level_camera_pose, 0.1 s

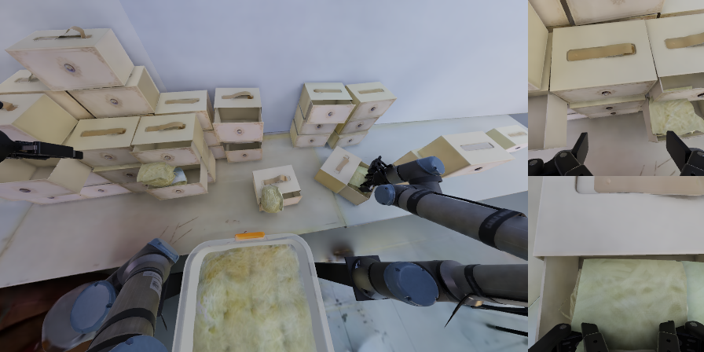R 550 713 364, -27 94 21, 63 0 78, 53. L -538 350 250, -5 88 47, 100 2 6, 88. Camera 785, 4 87 49, 100 -4 0
R637678341473594521563500578053 L366587313495588547600502506088

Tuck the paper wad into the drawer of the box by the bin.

R637680341473594521563500578014
